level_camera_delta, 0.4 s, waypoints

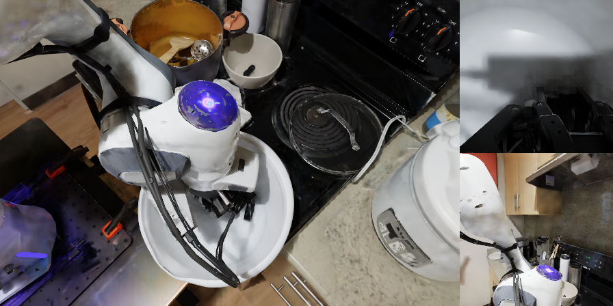R -57 621 202, -9 100 -3, -58 -3 82, 31. Camera 660, 0 89 45, 100 0 0

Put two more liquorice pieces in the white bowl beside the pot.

R520380520503462496469
